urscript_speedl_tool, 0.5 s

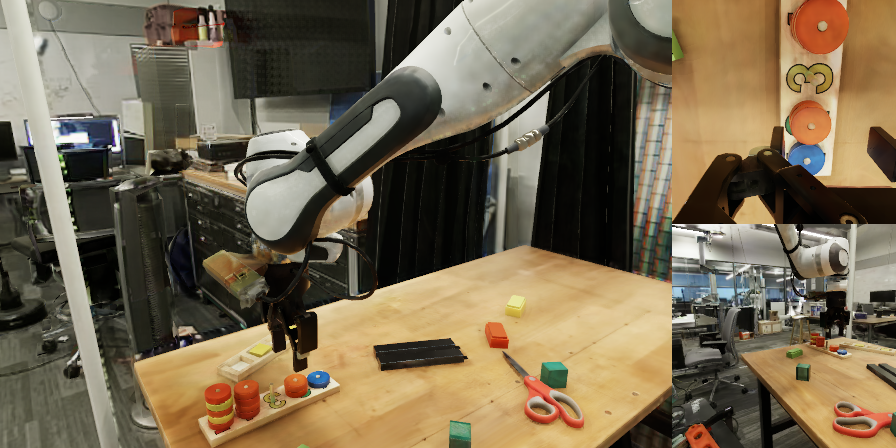R -81 374 629, 1 100 0, -56 0 83, 60. Camera 447, -1 25 97, 100 2 0

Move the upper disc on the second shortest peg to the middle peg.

speedl(in_tool([0.001, 0.001, 0.045, 0.00, 0.00, 0.00]), a=5)
rq_move(64)
